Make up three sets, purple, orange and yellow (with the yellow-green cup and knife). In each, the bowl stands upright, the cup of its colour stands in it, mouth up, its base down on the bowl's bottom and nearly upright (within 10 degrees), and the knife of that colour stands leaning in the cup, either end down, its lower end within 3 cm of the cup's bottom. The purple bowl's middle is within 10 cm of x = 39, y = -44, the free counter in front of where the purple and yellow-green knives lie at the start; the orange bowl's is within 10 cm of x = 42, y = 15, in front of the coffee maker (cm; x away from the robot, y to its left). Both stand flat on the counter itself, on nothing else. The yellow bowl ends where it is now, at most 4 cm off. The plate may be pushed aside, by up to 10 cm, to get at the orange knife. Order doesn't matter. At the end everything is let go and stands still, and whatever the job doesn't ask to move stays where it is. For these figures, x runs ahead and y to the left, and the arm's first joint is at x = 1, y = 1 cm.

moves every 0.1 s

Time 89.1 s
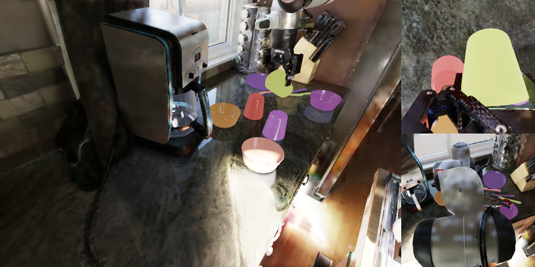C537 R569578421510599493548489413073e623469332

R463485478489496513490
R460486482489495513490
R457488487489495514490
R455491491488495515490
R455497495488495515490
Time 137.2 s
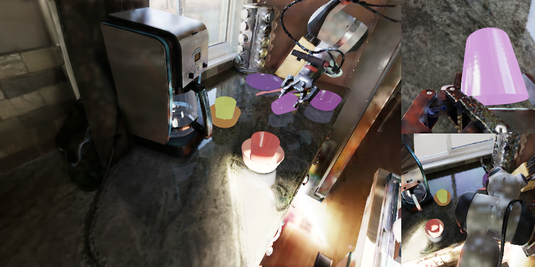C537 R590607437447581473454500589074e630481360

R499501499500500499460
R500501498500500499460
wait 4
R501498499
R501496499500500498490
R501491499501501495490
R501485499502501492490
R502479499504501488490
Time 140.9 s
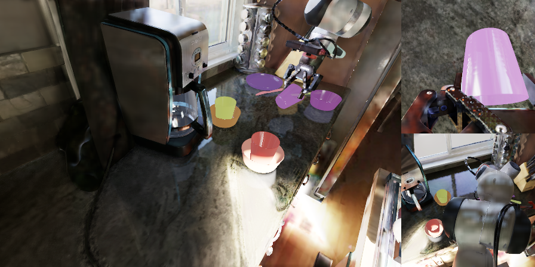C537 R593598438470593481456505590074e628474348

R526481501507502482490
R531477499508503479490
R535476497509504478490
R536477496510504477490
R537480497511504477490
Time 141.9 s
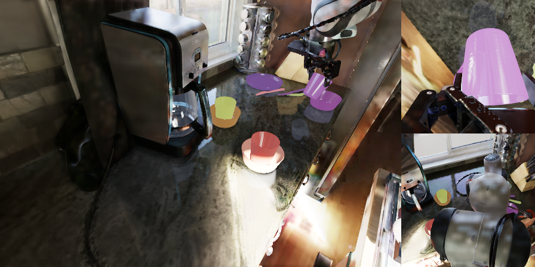C537 R620587444530595506466505594074e630469338

R537487507512503477490
R537488509512503477490
R534494509511504478490
R532501509510504479490
R526514507508504481490
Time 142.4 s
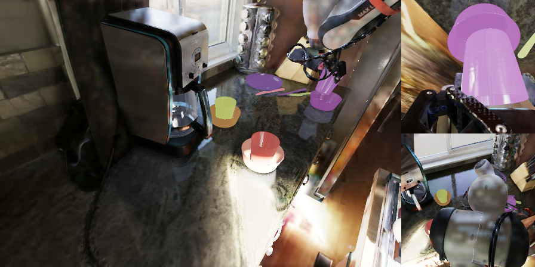C537 R632584449555581520469497595074e629470339

R520524506506503482490
R513521503504503487490
R508521502503502490490
R506517501502502492490
R506514502502502493490
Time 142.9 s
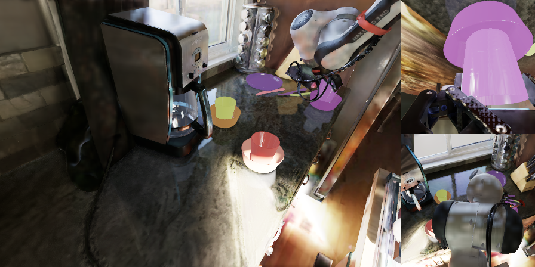C537 R635594450565572524470495595074e624473345

R505511502501502494490
R505509502501502495490
R505507503501501496490
R504506503501501496490
R504506504500501496490
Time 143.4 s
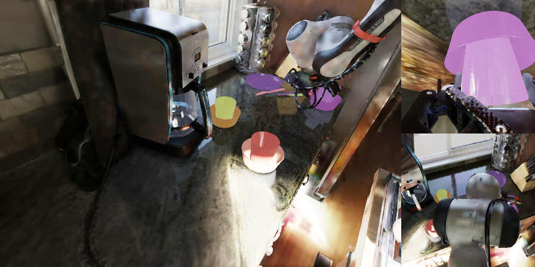C537 R636598449568569524471495596074e622475348

R503504504500501497490
R503504504500501497490
R504503504
R504502504
R503500504
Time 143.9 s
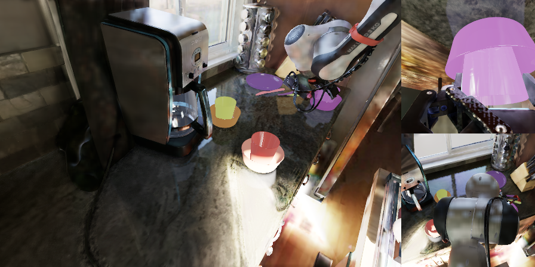C537 R636600449569568524471495596074e621476349

R503499504
R503499504
R503499504
R503499504
R503499503500500498515
R502499502499500498515
R501499501499500499515
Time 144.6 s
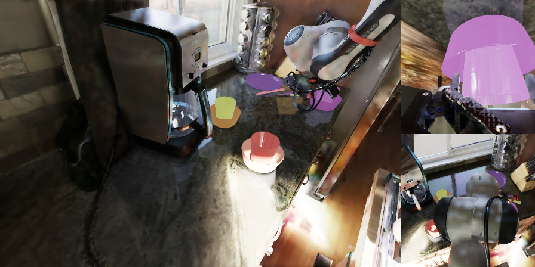C537 R637600450570568524471495596083e621477350

R501499500499500499509
hold
hold
hold
hold
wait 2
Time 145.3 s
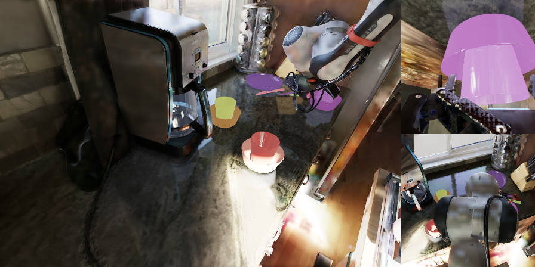C537 R637600451570567524471496596088e621477350

hold
hold
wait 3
R497496498
R495493496
R489485494
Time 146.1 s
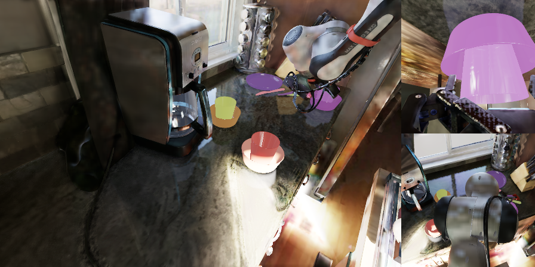C537 R637600451570567524471496596088e621477350

R483478492
R478468490
R476462489
R479461493500500503500
R484462496499500505500
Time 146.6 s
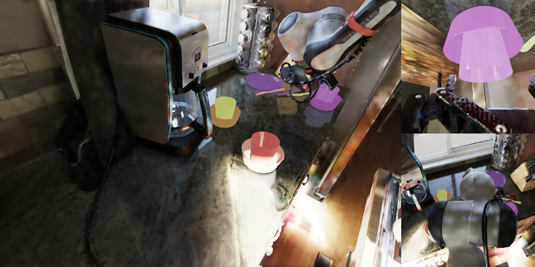C537 R629589449570567524471496596088e621474345

R491472506496500509460
R497482514494499512460
R502496526492498515460
R505507537492497519460
R506516544492496521467
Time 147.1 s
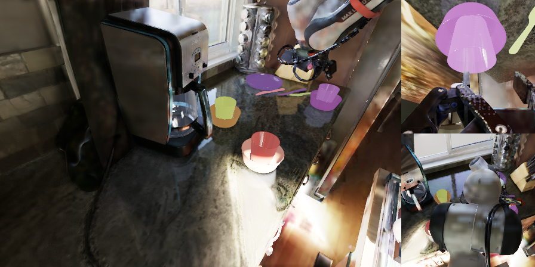C537 R628583455558579519469500595052e625473344

R506522550492495522477
R504526552492495522486
R503527554492495521500
R502527554493495521500
R500526552494495520500
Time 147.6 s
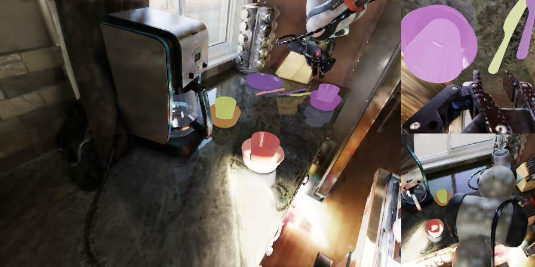C537 R631590470533594510463503593034e627478355

R499522543496496515500
R499519538497497513500
R497517533498497511500
R497515529497498510500
R499513525497499509500
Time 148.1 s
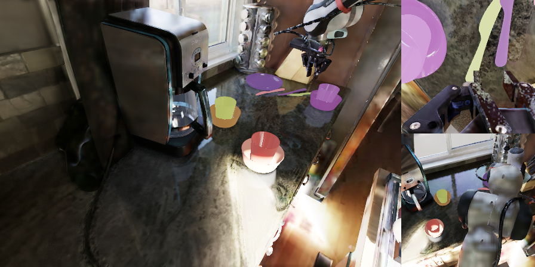C537 R631595481519598507458501591034e629486365

R500510518498500507500
R501509515498500506500
R501508512498500506500
R500508512498501506500
R501508512498501506500
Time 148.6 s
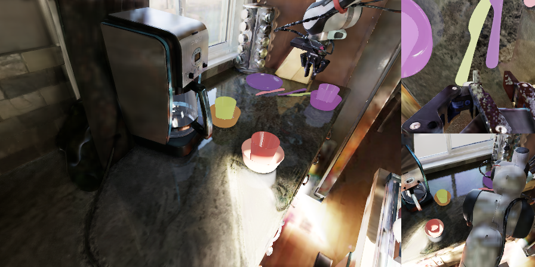C537 R631597485513599506456500590034e630489369

R501509512498501506500
R501509511498501505500
R501507509498501504500
R501506507499501503500
R501504505
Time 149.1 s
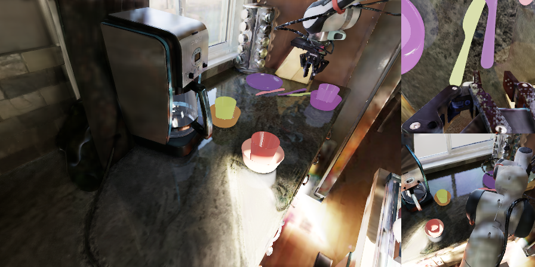C537 R631599487510599505455500589034e631492371

R501504503
R501503502499502502500
R501503502499502502500
R501503502
R501503502
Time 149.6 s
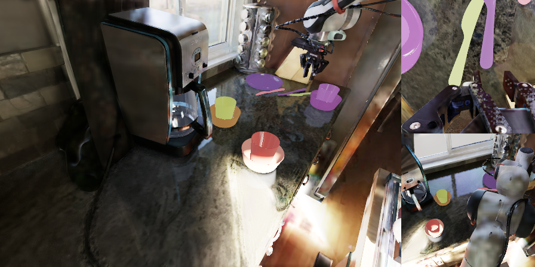C537 R631599488508600504456500590034e632493372

R500502501
hold
hold
hold
hold
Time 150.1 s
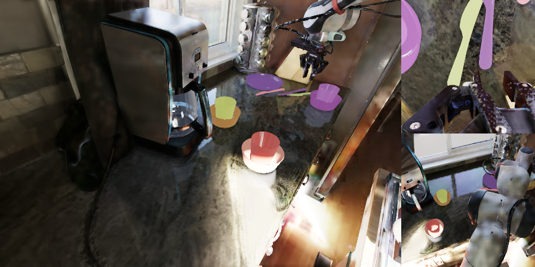C537 R631600488508600504456500590034e632494373

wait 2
R501503499
R501506499
R502515500
R502523501
R502530503
R502534505
R502531507
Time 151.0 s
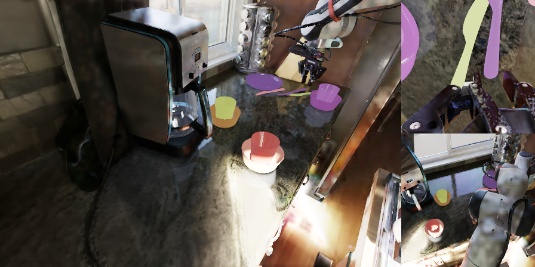C537 R631608487508600501456502590034e632496375

R503526507
R503518507
R503512507503500500500
R502507507503500500500
R502505507503500500500
